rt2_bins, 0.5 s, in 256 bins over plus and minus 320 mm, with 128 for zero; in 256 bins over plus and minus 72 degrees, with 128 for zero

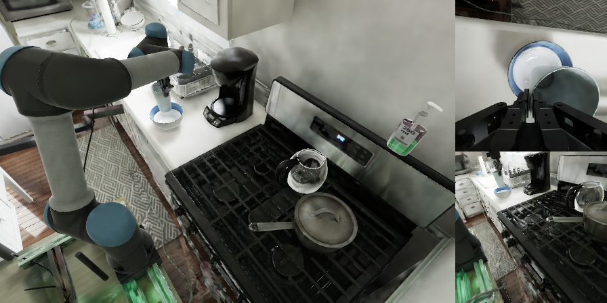R 413 490 210, 0 12 -99, -9 99 12, 4. Camera 68 -461 886, 39 54 -74, 81 -59 0

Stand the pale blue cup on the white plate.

0 128 128 103 128 128 128 255
